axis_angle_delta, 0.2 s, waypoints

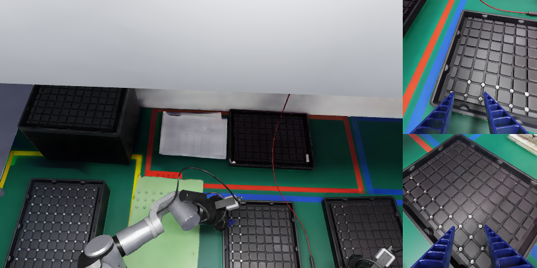R 263 -567 107, 53 -47 -71, -67 -74 0, 47. L 418 -103 87, 17 -69 -70, -97 -24 0, 46. Camera 66 33 1302, 50 -1 -87, 3 -100 2

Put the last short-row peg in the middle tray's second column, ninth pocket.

done
